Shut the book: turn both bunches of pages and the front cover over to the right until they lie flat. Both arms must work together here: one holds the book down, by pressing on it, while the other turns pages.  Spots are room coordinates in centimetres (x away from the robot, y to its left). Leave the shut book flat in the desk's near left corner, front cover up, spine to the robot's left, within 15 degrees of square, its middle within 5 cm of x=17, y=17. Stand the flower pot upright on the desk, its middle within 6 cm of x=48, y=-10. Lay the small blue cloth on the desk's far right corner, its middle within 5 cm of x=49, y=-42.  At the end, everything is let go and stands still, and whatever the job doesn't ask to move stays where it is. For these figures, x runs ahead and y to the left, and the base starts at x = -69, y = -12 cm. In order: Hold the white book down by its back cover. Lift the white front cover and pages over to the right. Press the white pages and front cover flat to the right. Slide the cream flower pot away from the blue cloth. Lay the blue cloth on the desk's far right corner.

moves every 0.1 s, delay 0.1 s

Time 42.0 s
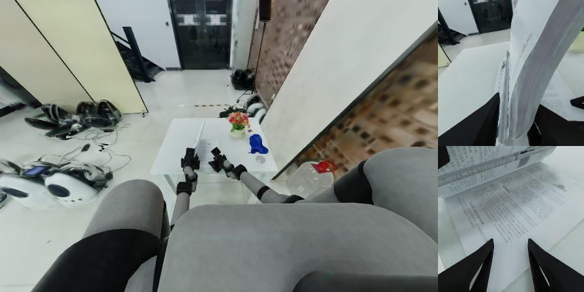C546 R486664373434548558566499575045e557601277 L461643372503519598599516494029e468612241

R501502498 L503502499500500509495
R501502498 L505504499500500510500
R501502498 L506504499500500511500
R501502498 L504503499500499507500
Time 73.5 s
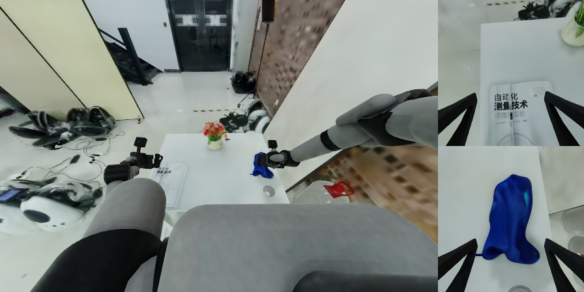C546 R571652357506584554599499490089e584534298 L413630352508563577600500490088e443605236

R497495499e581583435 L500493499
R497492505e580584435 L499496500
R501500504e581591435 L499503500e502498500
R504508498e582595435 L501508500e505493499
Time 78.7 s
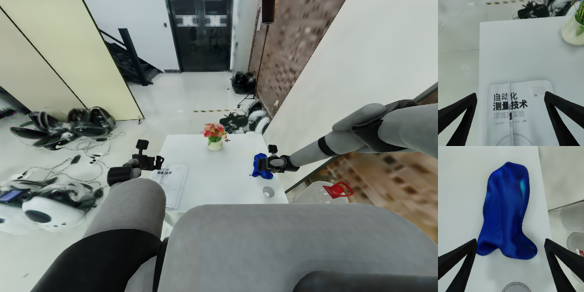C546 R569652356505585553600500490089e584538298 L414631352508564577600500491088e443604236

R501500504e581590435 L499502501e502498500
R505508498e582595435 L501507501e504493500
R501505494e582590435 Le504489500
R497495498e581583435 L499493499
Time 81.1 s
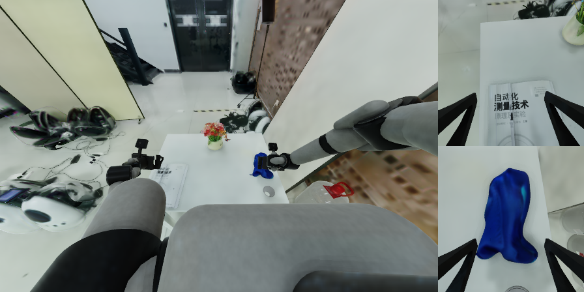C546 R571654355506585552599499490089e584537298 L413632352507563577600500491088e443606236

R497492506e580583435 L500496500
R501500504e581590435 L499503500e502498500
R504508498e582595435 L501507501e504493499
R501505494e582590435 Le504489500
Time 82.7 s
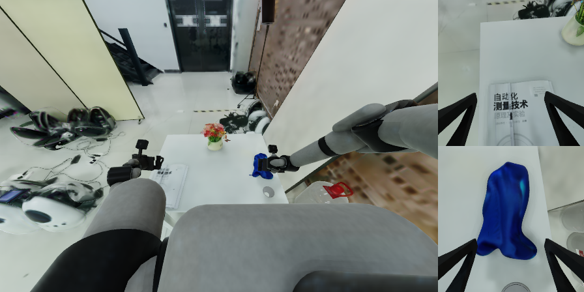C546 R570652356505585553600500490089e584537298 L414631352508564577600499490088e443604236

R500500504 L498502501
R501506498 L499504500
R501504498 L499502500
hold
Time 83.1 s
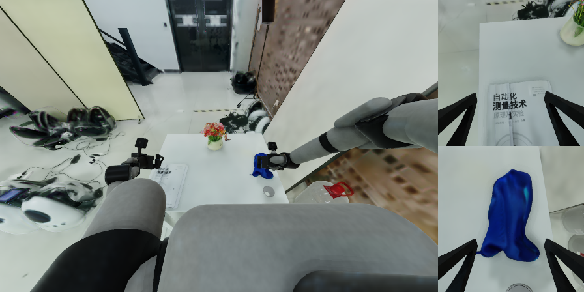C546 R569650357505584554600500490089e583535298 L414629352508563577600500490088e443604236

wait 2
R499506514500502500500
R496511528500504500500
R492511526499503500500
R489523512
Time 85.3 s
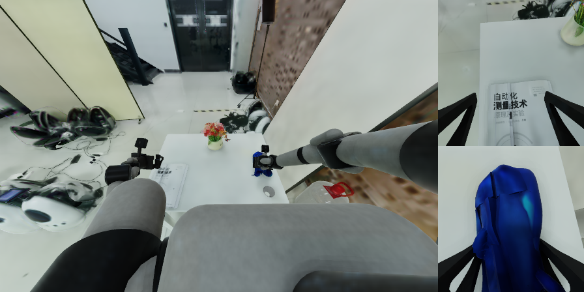C546 R568668370508583555599500485066e577557300 L414629352507563577600500490088e443604236

R500503497499500500488
R500503497499500500488
R500503498499500500488
R501503498499500500488
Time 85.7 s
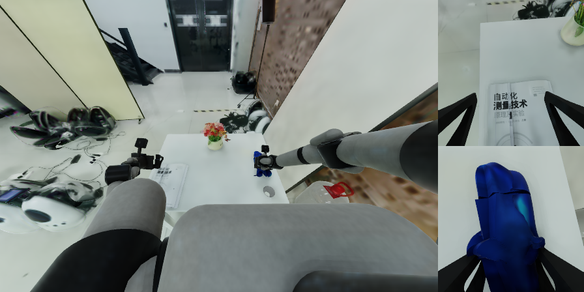C546 R567668370508584554599500485047e577557300 L414629352507563577600500490088e443604236

R501503498499500500488
R500503498500500500488
R500503498500500500488
R501503498500500500494
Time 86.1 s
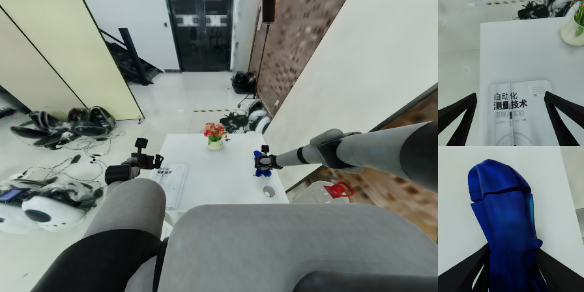C546 R567668370508584554599501485041e577557300 L414629352507563577600500490088e443604236

R501503498500500500494
R501503498500500500494
R501503498500500500504
R501490498
R501479498
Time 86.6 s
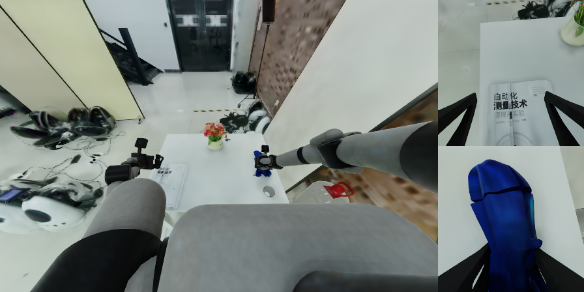C546 R567668368508584554599500486041e577555300 L414629352507563577600500490089e443604236

R501472504
R500476513503500500500
R500475517504501500500 Le495498499
R499479510503501500500 Le495498499
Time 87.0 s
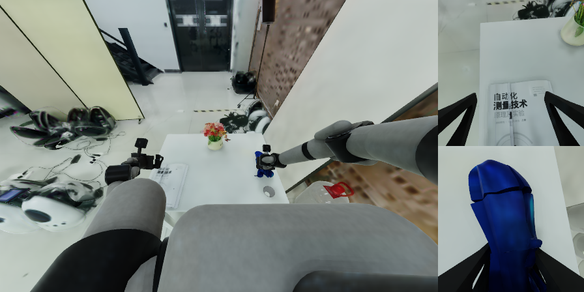C546 R568663366508586551599500485041e578549300 L414629352507563577600500491089e442604236

R498480509
R498480512504500500500
R499482511503500500500
R500484509
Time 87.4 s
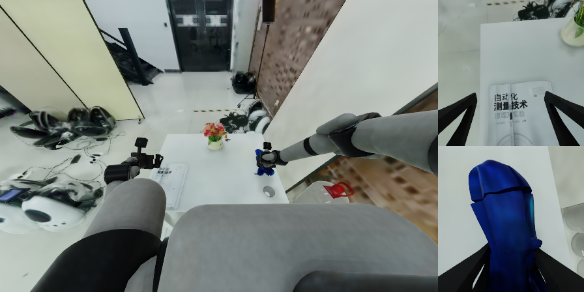C546 R568658366508586551599500485041e578545301 L413629352507563577600500490089e441603236

R500484509
R499484509
R499486509
R500490508
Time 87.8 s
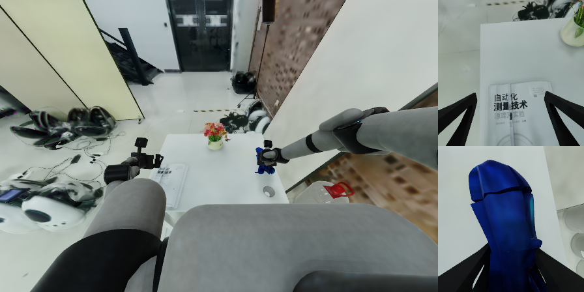C546 R568655367508585552599500485041e579542301 L413629352507563577600500490089e441603236

R500493507
R499493506
R499493507
R499493507
R500494507
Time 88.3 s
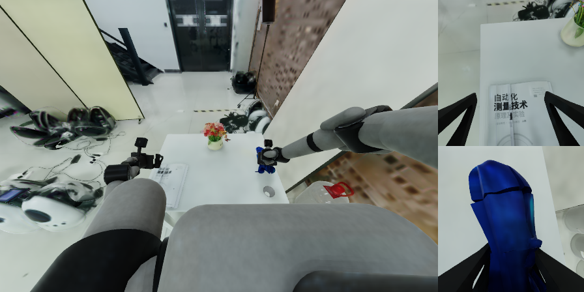C546 R568654367508585552599500486041e579542301 L413629352507563577600500490089e441603236

R499497504
hold
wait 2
R499501516503498500500
R499502531506497500500
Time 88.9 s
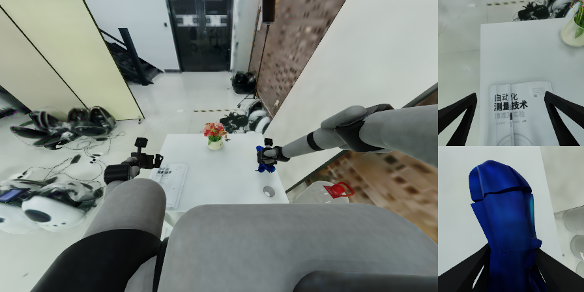C546 R569653370509584554599499485041e578542301 L413629352507563577600500490089e441603236

R498502534507496500500
R493505530505495500500e493523502
R493509530505494500500e491527502
R499510527505496500500
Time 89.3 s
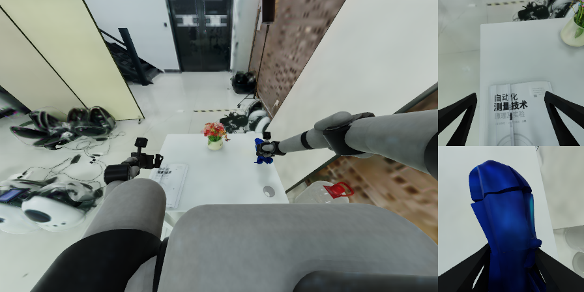C546 R567650387505577564600501491041e573548303 L413629352507563577600500490089e441603236

R501510526504496500500
R496508531505495500500
R490506531505495501500
R488507527505495501500
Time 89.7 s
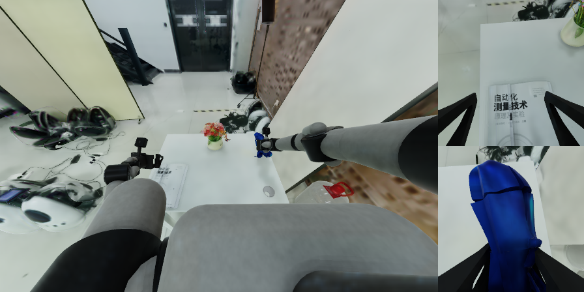C546 R571651401504570571600499495041e563557304 L413629352507563577600500490089e441604236

R486511513502496501500
R486512514503496501500 L501502500
R491512513501497501500e535508512
R498509520502497500500e554518509
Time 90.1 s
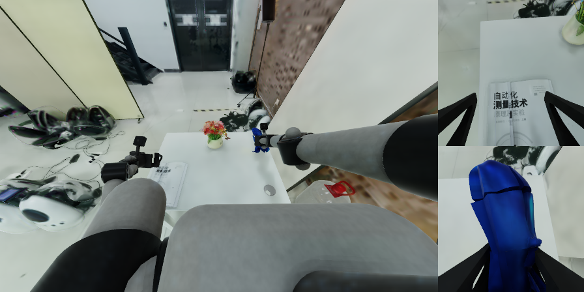C546 R566649405499568573600501500041e553560305 L413625352507564577600500491089e440601236

R504501535505497499500e553541499
R517490549510498496500e525562490 L500497499e494499499
R539478557514502493500e517562490 L500496499e492505501
R565472554514507489500e512552489 L498500500e496505501
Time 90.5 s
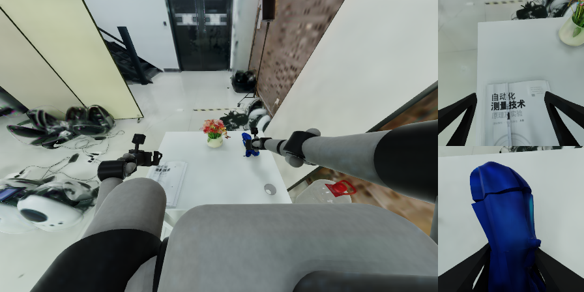C546 R547655405484570569599511511041e559563306 L414621352508563577599500490089e439601236

R583475541511511487500e508539489 L500503499
R586484525507512487500e505529490
R570507507501510490500e503528492
R528526495497504497500
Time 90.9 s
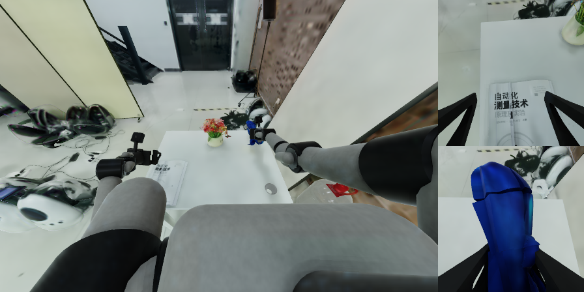C546 R571642419501561579600498501041e561571305 L414621351508564576600499491089e438602237

R490531495497498502500
R487518500 L500502501
R495512501 L500502499
R496510501
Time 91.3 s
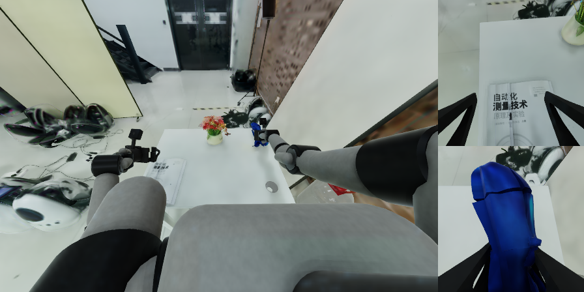C546 R569645417499564577600499502040e561573304 L413616352507564577600500491089e437600238

R496511501 L500496500
R496511502 L501497501
R497511502
R497509502 Le492505502
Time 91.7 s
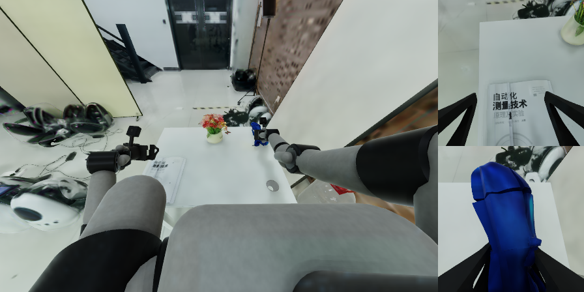C546 R568644418499564577600499502040e560571305 L413611352507564577600500491089e436599238

R497507500 Le493501500
R495505500 L497499499
R495504500 L498499499
R496504499
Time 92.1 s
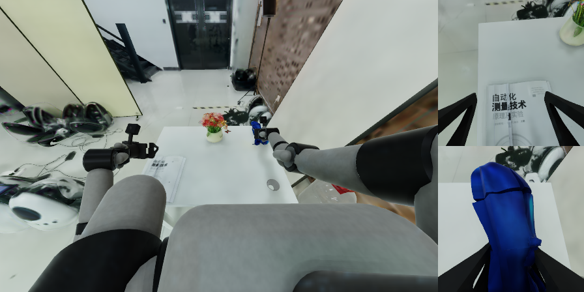C546 R568643419499563577600499502040e560571305 L414610352508564577600500490089e434598239

R497504498
R498503498
R501503499
R504502499
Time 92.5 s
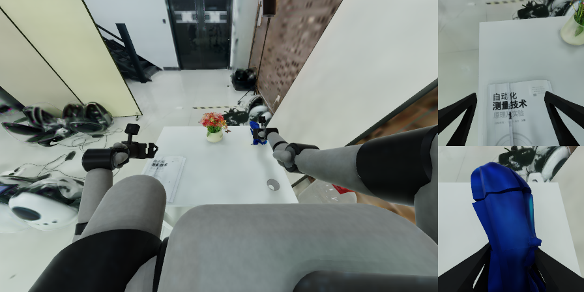C546 R567643419497564577600500503040e560572305 L414610352508564577600500490089e434598239

R499502499
R496502500
hold
hold
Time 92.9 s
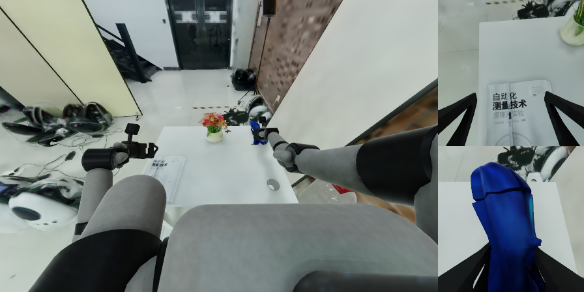C546 R568643418498564577600499503040e560572305 L414609352508564577600500490089e434598239

R497501500
R497501500
hold
R503501500
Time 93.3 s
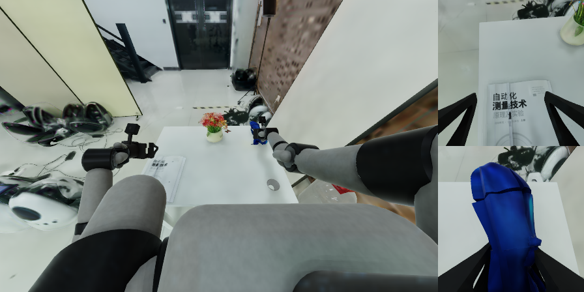C546 R566643419497564577600500504040e559572305 L414609352508564577600500490089e434598239

R503501500
hold
hold
R498501500
